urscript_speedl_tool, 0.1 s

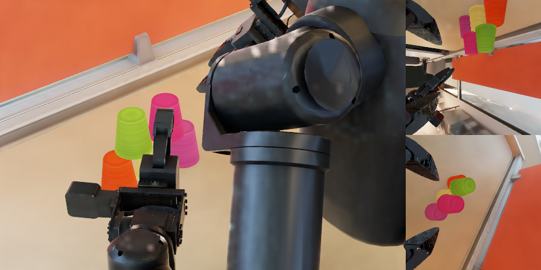R -2 655 1123, -68 71 17, 24 0 97, 91. L -55 649 942, 7 0 100, 0 -100 0, 92. Camera 878, 0 57 82, 100 0 0

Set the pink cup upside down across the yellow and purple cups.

halt
